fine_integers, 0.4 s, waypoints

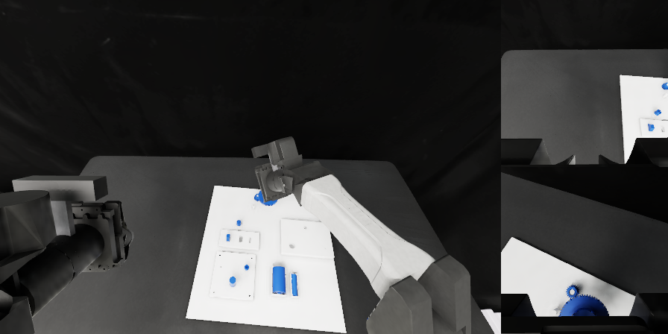R 525 -65 79, 55 20 -81, 33 -94 0, 30. L 341 248 235, 76 -1 -64, -2 -100 0, 27. Camera 187 33 632, 63 -6 -77, -5 -100 4
52526,-6519,7941,-28514,-4829,-9257,3037,34139,24778,23493,28449,-256,13222,2711

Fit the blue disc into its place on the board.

51091,-2850,8141,-27937,-5715,-9631,2061,34147,24762,23488,28509,-207,13217,2678
